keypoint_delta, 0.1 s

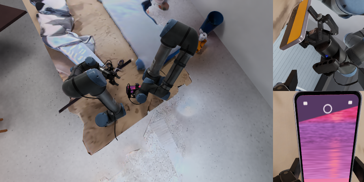R -3 1096 181, -14 92 37, 2 -38 93, 79. L -156 998 233, 84 -6 -53, 27 -81 52, 88. Camera 1163, 0 99 15, 100 0 0

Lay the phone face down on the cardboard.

R498493492484477559484498480 L500500500500500500500499499
